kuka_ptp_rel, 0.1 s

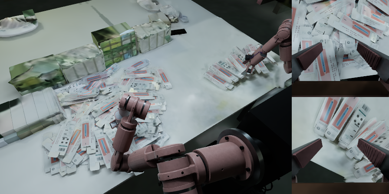R joints -73 52 121 -129 56 136 -17, 390 -448 137, 31 -1 -95, 63 -75 22, 81. L joints -112 -77 104 -137 -28 129 -46, 415 399 131, 32 -8 -95, -8 -100 6, 81. Camera -84 573 962, 55 -33 -77, -51 -86 0

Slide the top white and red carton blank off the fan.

L: PTP_REL {A1 -0.87, A2 -1.80, A3 3.25, A4 4.07, A5 2.41, A6 -4.99, A7 2.15}
